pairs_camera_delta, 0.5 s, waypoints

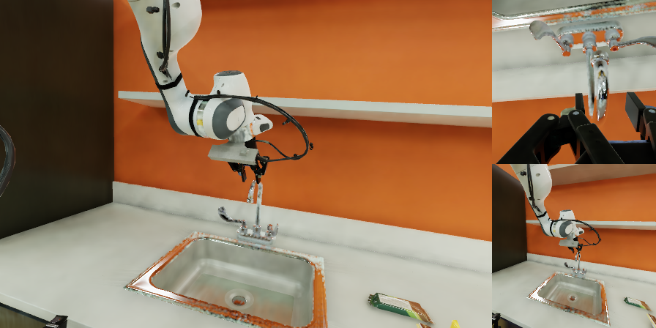R 17 49 783, 17 78 60, -92 -10 39, 45. Camera 521, 7 -99 -14

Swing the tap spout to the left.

position x=+7 y=+31 z=+29 rotation rx=+0.3 ry=-0.1 rz=+0.4 grip=-17
